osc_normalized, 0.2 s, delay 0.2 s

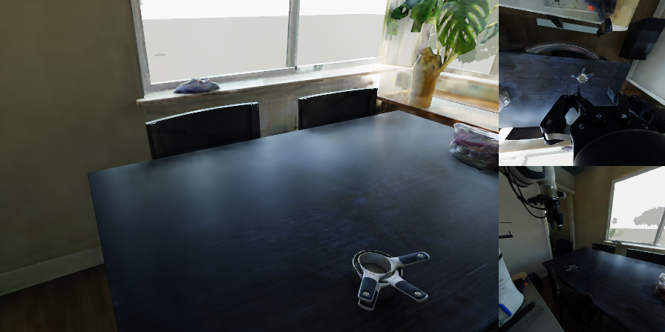R 334 39 453, 15 12 -98, -10 99 10, 67. Camera 202 507 486, 79 -42 -45, -47 -88 0

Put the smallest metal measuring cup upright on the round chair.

[0.128, 0.066, -0.276, -0.025, 0.066, -0.248, 0.19]
